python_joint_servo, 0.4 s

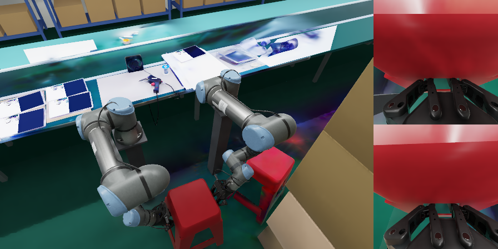R joints -266 -172 -118 16 48 96, -390 -22 403, 1 68 -74, 100 -1 0, 35. L joints 97 -176 -117 30 132 -80, -386 211 403, -1 -67 -74, -100 1 -1, 35. Camera -827 326 1641, 63 -28 -72, -40 -92 0
right.servo_j([-4.642, -3.005, -2.060, 0.274, 0.833, 1.669])
right.gripper.move(0.035)
left.servo_j([1.698, -3.066, -2.046, 0.517, 2.299, -1.396])
left.gripper.move(0.035)

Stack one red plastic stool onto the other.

right.servo_j([-4.593, -2.622, -2.313, 0.104, 0.835, 1.735])
left.servo_j([1.748, -2.720, -2.299, 0.473, 2.294, -1.330])
